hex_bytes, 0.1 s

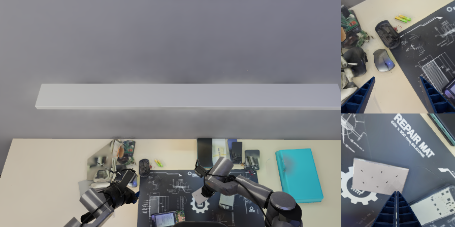R 174 1329 306, -1 100 -1, 72 1 70, 1. L -205 1248 302, 28 84 46, 85 0 -52, 74. Camera 1362, -2 87 49, 100 2 0

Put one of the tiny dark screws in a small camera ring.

7B889E8048098047F4FFF800800800800800800401
